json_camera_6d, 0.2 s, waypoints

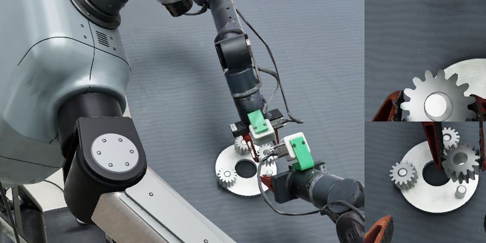R 189 106 1038, -34 -11 93, 92 -26 31, 57. L 180 68 1144, 34 89 31, -94 34 5, 42. Camera 1049, 0 -59 -81
{"right": {"position": [0.189, 0.106, 1.038], "rotation": [-0.209, -0.960, -0.186, 0.915, -0.259, 0.309], "gripper": 0.057}, "left": {"position": [0.180, 0.068, 1.144], "rotation": [0.058, 0.312, -0.948, -0.939, 0.339, 0.054], "gripper": 0.042}}

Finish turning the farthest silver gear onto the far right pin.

{"right": {"position": [0.187, 0.114, 1.034], "rotation": [-0.262, -0.940, -0.217, 0.912, -0.315, 0.263], "gripper": 0.058}, "left": {"position": [0.182, 0.071, 1.146], "rotation": [0.135, 0.273, -0.952, -0.943, 0.331, -0.038], "gripper": 0.000}}
